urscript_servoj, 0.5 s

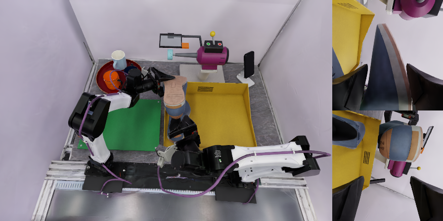R joints 95 68 59 -41 62 -50, 137 -48 271, 85 39 -37, 28 26 92, 83. L joints -19 101 54 37 39 -93, 391 26 213, 52 -85 -14, 21 -3 98, 69. Camera -165 19 903, 50 2 -86, 7 -100 2
servoj([1.6510, 1.1934, 1.0272, -0.7115, 1.0793, -0.8756]) # right
rq_move(0) # right
servoj([-0.3376, 1.7611, 0.9343, 0.6407, 0.6793, -1.6144]) # left
rq_move(42) # left

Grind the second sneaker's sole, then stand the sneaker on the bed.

servoj([1.6510, 1.1992, 0.9878, -0.7279, 1.0650, -0.8473]) # right
servoj([-0.3422, 1.7504, 0.9215, 0.6402, 0.6737, -1.6272]) # left
rq_move(156) # left
